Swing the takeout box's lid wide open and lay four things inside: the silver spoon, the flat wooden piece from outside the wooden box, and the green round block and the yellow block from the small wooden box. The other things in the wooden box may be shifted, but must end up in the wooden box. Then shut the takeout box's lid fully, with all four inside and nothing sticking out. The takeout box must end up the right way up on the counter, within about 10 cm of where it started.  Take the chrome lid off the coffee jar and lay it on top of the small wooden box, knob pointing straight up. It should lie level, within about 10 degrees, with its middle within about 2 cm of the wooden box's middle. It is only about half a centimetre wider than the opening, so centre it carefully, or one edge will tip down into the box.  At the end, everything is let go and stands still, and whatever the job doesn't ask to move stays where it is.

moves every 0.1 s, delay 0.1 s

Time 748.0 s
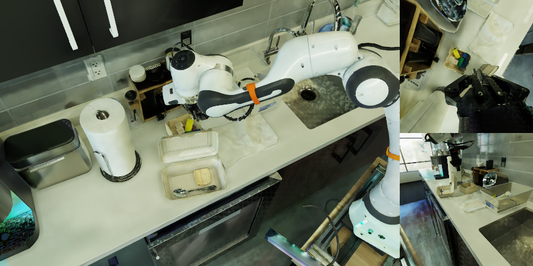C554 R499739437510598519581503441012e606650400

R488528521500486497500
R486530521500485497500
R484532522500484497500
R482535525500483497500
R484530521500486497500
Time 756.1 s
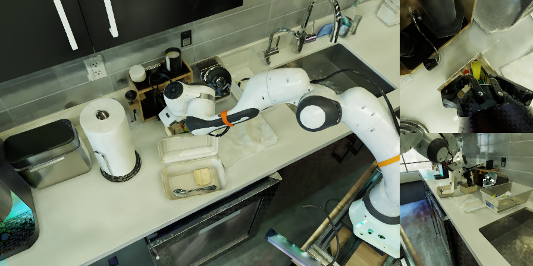C554 R489787465511595529598495479028e590688408

R502503499499500499474
R502503499499500499474
R502503499499500499474
R502503499
R502503499
R502502499
R502502499
R502496497
R502489496498500500490
R501484494493500501490
R501479491488500502490
R501466489487500502490
R500453490489499501490
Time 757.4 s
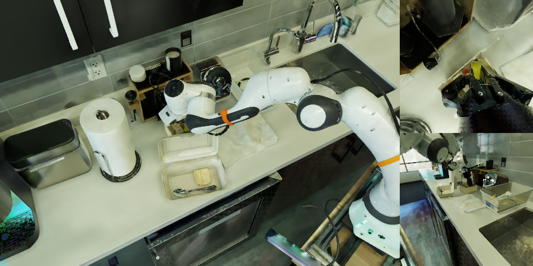C554 R489786464510596525598496479027e590688408

R500444491492499501490
R500440490495498500490
R502451491496498500490
R504465492497498499490
R506477494497498499490
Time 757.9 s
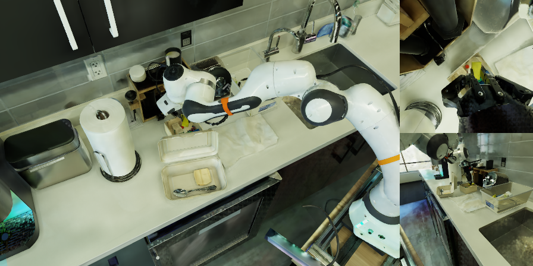C554 R487773463508598519597496478027e591684409

R507484495497498499490
R506485495497498499490
R506485495497498499490
R506485496
R505487497
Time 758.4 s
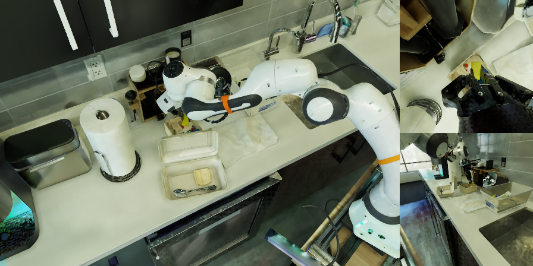C554 R488771462508598517598495479027e592682409

R504492498
R502497499
hold
R499503500
R499503500
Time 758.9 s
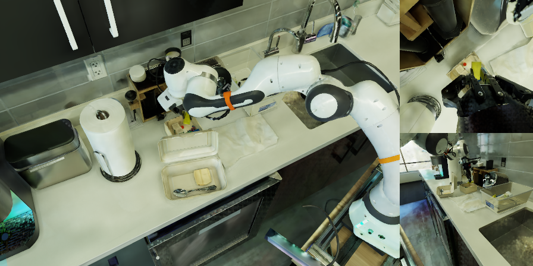C554 R489768461509598516598495480027e593679409

R498502501
R498501502
R498501502
R498501502
R498501502
R497501501
R495489494502500502490
R493477487503500504490
R490458476504500507490
R491443467506501509490
R493433461506501509490
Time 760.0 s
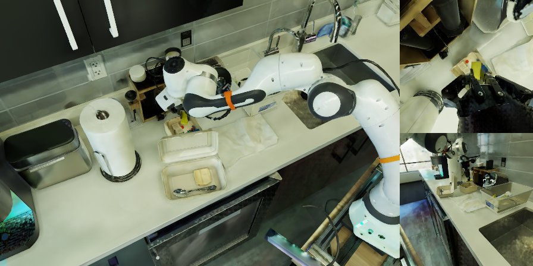C554 R485763458504598517598499481027e594675408

R498430459507501509490
R500431459507501509490
R501434459507501509490
R503444453506501507490
R504452446505502505490
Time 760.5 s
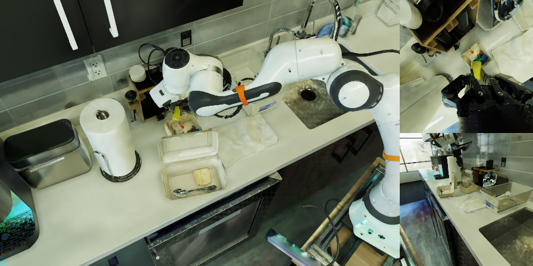C554 R480737443493597524598512482027e601658403

R507471444503502502490e513466472
R508485446502502499490e507475474
R509494450501502496490
R508498467502502496490
R508499468501502496490
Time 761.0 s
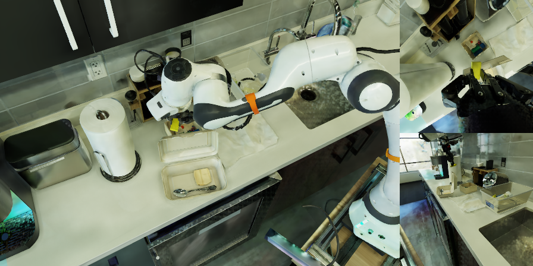C554 R480728422492596525598513482027e603648395

R508498466501502496490
R509498460501502495490
R507496467501502496490
R506505468502502497490
R507515471502502498490
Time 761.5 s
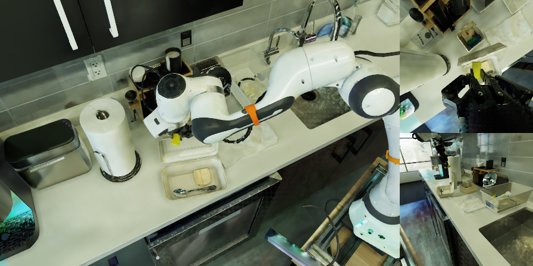C554 R481730408497597524598507483027e602648391

R507523470502502498490
R506533478502502500490
R502539486503502502490
R498545495504501504490
R496535500504501505490
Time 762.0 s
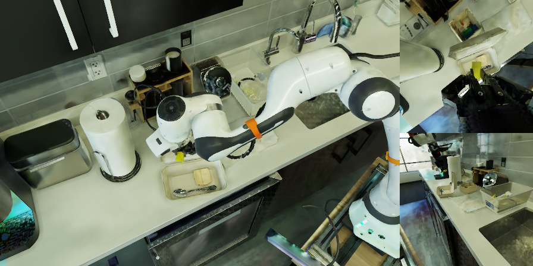C554 R485740399501597524598504481027e600648389

R494535500504500505490e494504497
R494536499504500506490
R494540498505500506490
R494531497505500505490
R493533496504500505490
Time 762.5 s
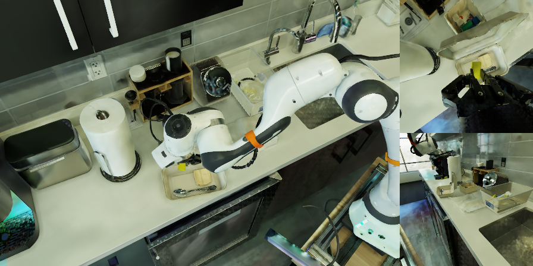C554 R486756399498597525598507481027e599651390

R492536497504500505490
R492536497504500505490
R492540497504500505490
R491538497503499504490
R490535497503499504490
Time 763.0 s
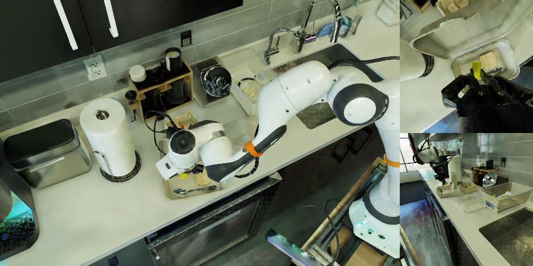C554 R487770398497596527598509481027e595655391

R490522498502499504490
R489518498502500504490
R488514498503500504490
R488514498503500503490
R488513498503499503490
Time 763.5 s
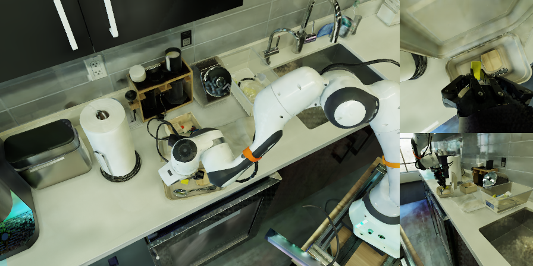C554 R488780398496596527598509481027e593659392

R487512498503499503490
R486510499503499504490
R486510499502500504490
R486509499502500504490
R486509499502499504490
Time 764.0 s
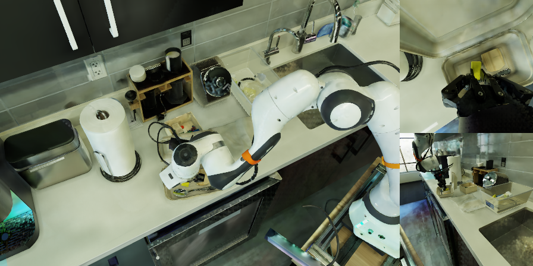C554 R488784398497596527598509481027e592661392

R486506499503499504490
R486504498503499504490
R486501498503500503490
R486500498503500503490
R486499499503500503490
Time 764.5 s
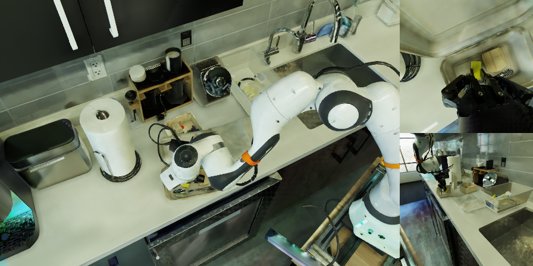C554 R488786398496596527598509481027e591662393

R487500499503500503490
R489500498502499503490
R493501499
R496501500
hold
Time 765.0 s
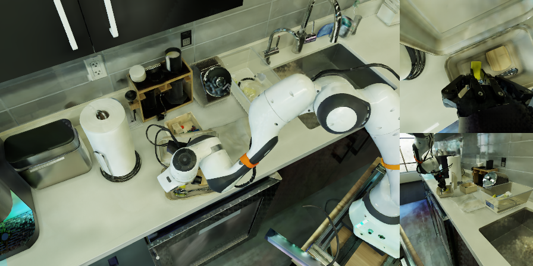C554 R485786397494595529598512482027e590663391

hold
hold
hold
hold
R501499500500500500515
R501499500500500499515
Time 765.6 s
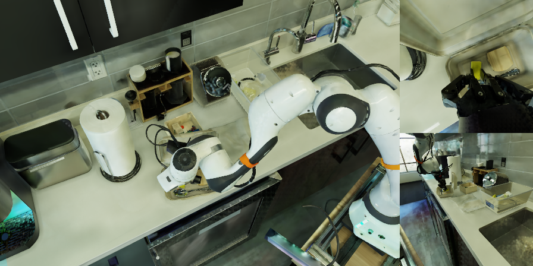C554 R484786397493595530597513482027e589664392

R501499500500500499515
R501499500500500499507
R501488500
R502477500
R502459500
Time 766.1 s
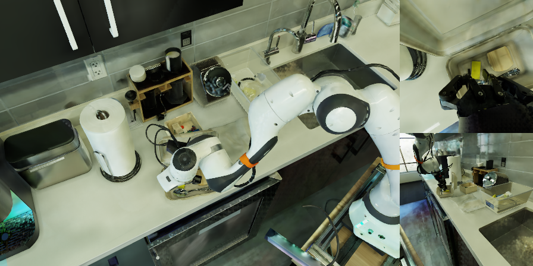C554 R484786398493595530597513482041e590663391

R505445500
R508431506498496496509
R511424511496492495509
R514422518494488493506
R515423522493486492500
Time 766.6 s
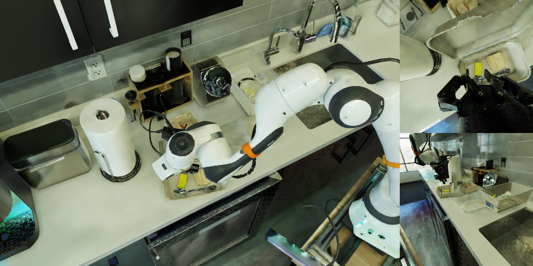C554 R481765400491595529598514485050e595655391

R515425523493485492500
R513427521493484492500e525476500
R512438530492483493500
R511448539491482493500
R510472544491483494500
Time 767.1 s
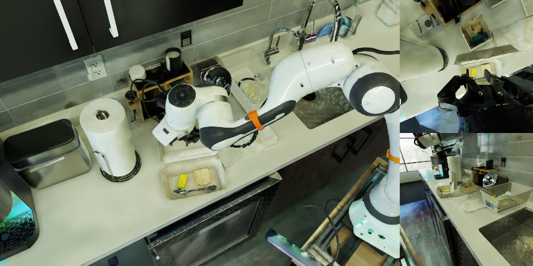C554 R483738412492597522600508502050e604647393

R508492545491485494500
R506507541492486495500
R503511523492490496500
R500519519492490497500
R499524519491489496500
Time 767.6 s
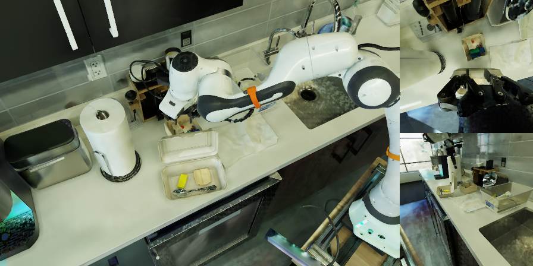C554 R486735430494598517599503516050e606649399

R499529524491488496500
R499523519492491497500
R499527519493491497500
R498531519493491497500
R498536522493489497500
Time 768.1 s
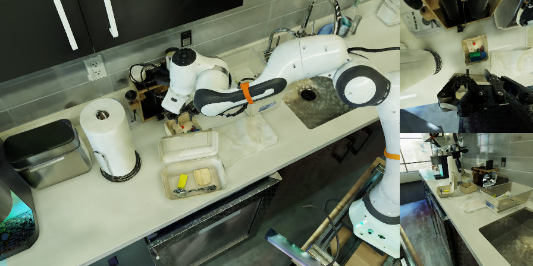C554 R485744438495599510597502526050e604657405

R498528517494492497500
R498531520495491497500
R498532521495490497500
R498536525495489496500
R498529519496491497500
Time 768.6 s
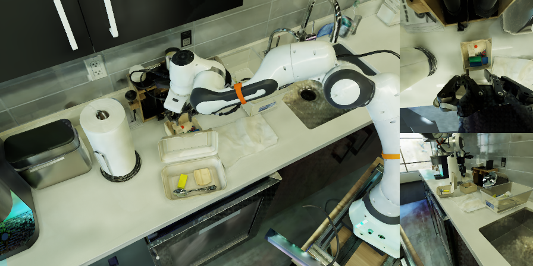C554 R485756446497600505594502535050e600666409

R497532519496492497500
R497533519496491497500
R497532518496491497500
R497532514497493497500
R498530509497495497500
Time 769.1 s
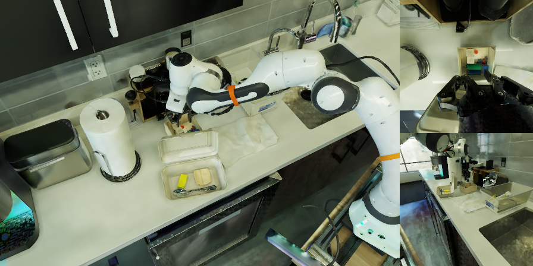C554 R485768453498600501590501543050e597677412

R499527505498496498500
R500520503498496498500
R501516503499497498526
R501512503499497498526
R502511502499497499523
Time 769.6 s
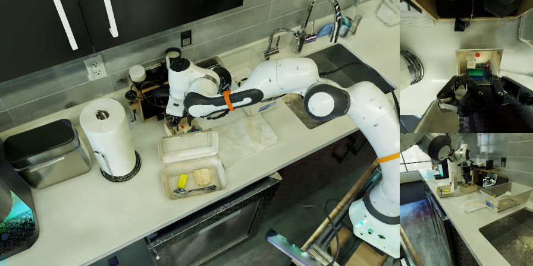C554 R484776455499600499589501545058e594684412

R502512501499498499513e495506496
R502512501e496505496
R501512500
R499510498498498500500
R499507498497498500500
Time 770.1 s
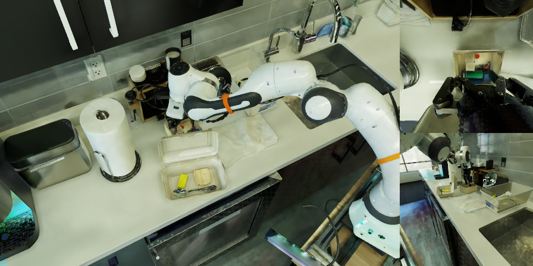C554 R484780456501600501589499545076e593686411

R499505498497498501500
R499504498497498501500
R499503497497498501500
R500503497497498500500
R500503497497498500500
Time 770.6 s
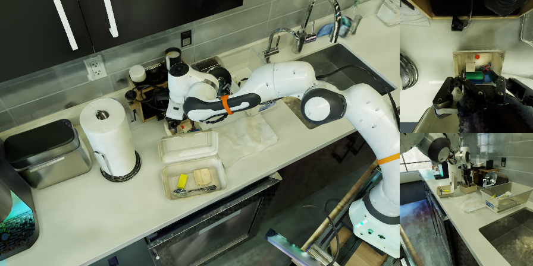C554 R484781456501600501589499545076e593687411

R500502498497498500500
R500502498
hold
hold
hold
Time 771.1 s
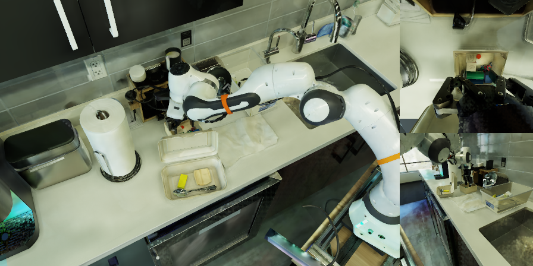C554 R484782455500600499588501547076e592687411

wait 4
R501503500500501500500
R500507500
R499511500
R499513500
R498514500
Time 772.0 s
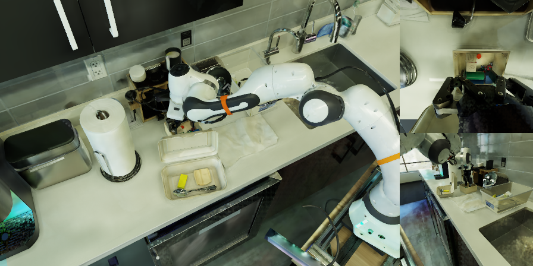C554 R484783455501600498588500547076e592688411

R497513500
R496510501
R497507499
R498504498
R500503496
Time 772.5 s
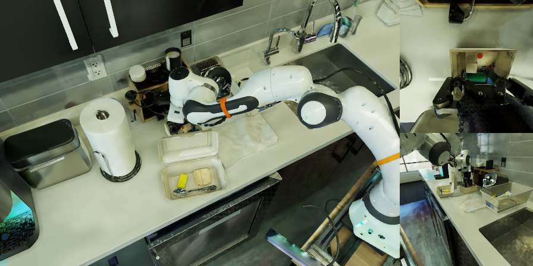C554 R485787454502600497588500547076e592691411

R502503494
R503502495
R504500497
R505499498
R505499499
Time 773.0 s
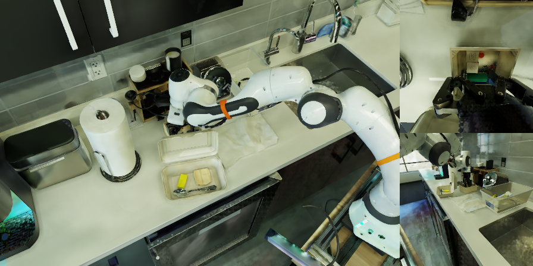C554 R484788453501600497588501548076e592690411

R505498499502502500500
R505498499502502500500
R506499498
R506501496
R506505494
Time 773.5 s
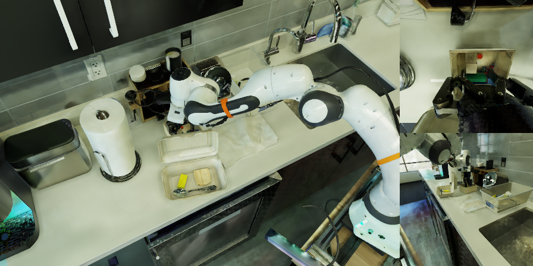C554 R484787454499600498589502546076e592689412

R504506494
R502505495
R500503498
hold
R498499502
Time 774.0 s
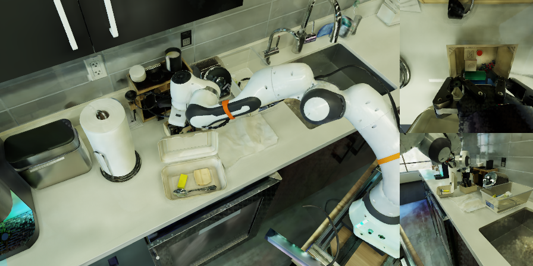C554 R486788452501600499589500546076e593687412

R498499502
R498499501
R498500501
R498500501
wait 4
R499502499
R499502499
R499502499499500500460
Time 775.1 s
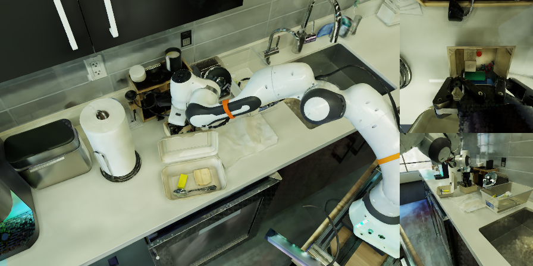C554 R486788453500600499589500546076e593687412

R499502499499500500460
R499502499499500500460
R499501498499500500460
R500501498499500500460
R500501498499500500460
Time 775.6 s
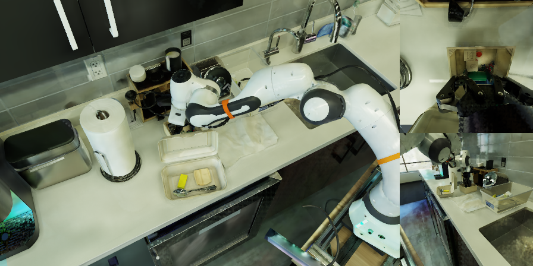C554 R485788453500600499589500546057e593688412

R500501498499500500460
R500501498
R500501498
R500501498
R500501498
R500494498
R500488498
R501481498
R501474500
R503462501
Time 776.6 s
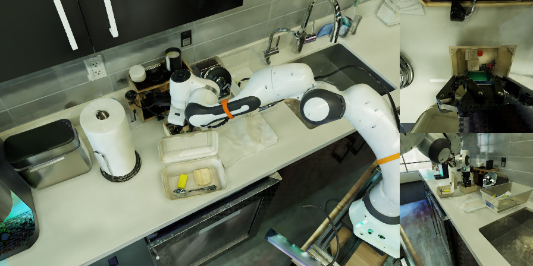C554 R485787452500600498589501546057e593687412

R504452502
R506449502
R507450502
R508464502
R509477502
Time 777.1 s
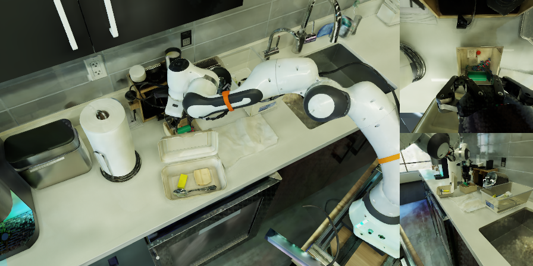C554 R483774452499600498589501545057e593683411

R509488501
R509493501
R509493501
R508493501
R508493501
R506493500
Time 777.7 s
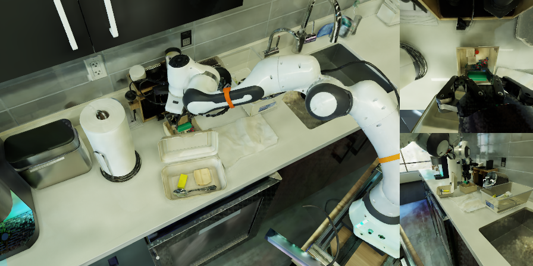C554 R484771453500600498589501545057e594680411

R504495499
R502497499
hold
hold
R498502501
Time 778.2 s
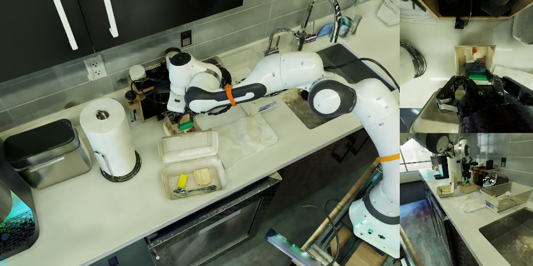C554 R486769452501600498589500546057e596678411

R498502501
R498501501
R497501501
R497501501
R497501501
R497501501
R499487499503500503490
R501472496505500505490
R507450491507501506490
R515431486509501507490
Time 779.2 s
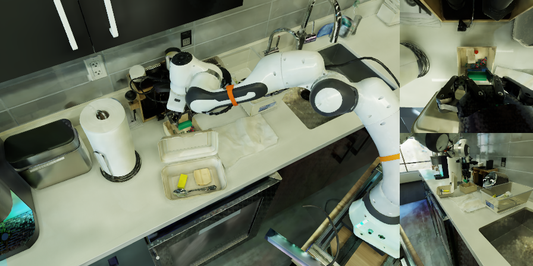C554 R484766452497600500589503546057e597674411

R522421480511501507490
R527419475512501506490
R534429463511501502490
R538439453509501499490
R540449443507501496490
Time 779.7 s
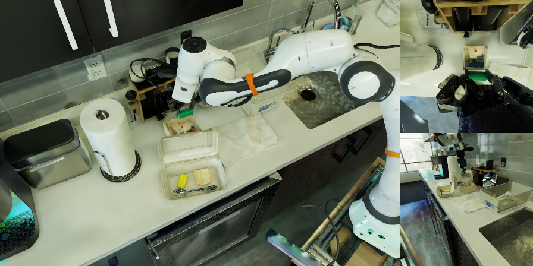C554 R487738444487599510588507547057e609653406

R540454439506501494490
R538464444505502494490
R535471450505502494490
R532477456504502494490
R524484470504502496490
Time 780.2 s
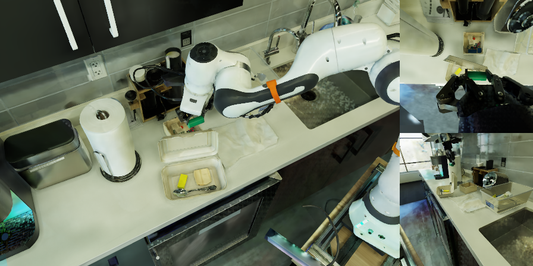C554 R497724423493599514588500547057e618637393

R518502478504502497490e509487478
R513518483504502499490
R509531482505501500490
R503526485504501501490
R500527489506500502490
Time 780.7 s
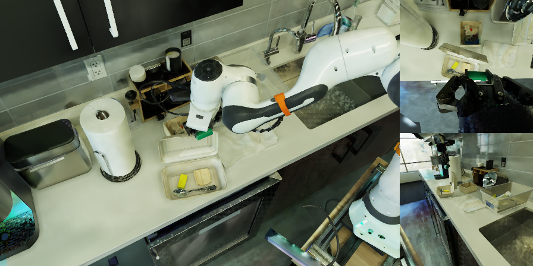C554 R503730413497599516589495545057e620633387

R496529492507500503490
R494534491508499503490
R493529492506499503490
R491532490506499503490
R490534491506499503490
